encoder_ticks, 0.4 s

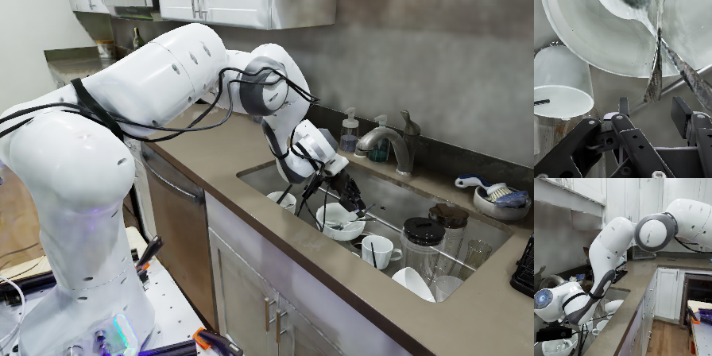R joints 12 68 1 -71 -64 137 121, 764 65 -84, 36 -53 -76, 84 54 3, 44. Camera -27 -498 526, 52 71 -47, 80 -60 -2
2183,2825,2056,1240,1323,3607,3428,44

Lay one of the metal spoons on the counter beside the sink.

2188,2833,2047,1244,1300,3631,3440,44
